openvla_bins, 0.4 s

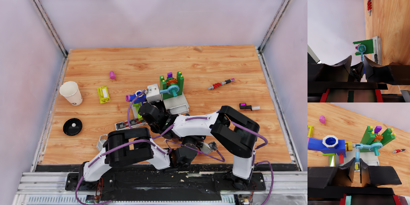R 18 -2 981, -5 -64 76, 96 -24 -14, 13. L 144 74 929, 35 -77 53, -11 53 84, 40. Camera 955, -4 -51 -86

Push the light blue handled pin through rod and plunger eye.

127 122 128 133 129 138 0 128 128 128 128 128 128 118
